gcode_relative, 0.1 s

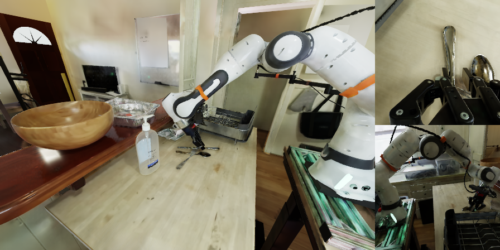R 558 -30 20, -55 -22 -81, -38 93 1, 26. Camera 395 611 464, 34 -84 -43, -92 -40 4

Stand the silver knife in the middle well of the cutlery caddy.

G91 G1 X0.6 Y0.2 Z-0.7 A0.0 B0.0 C0.0 S26.1
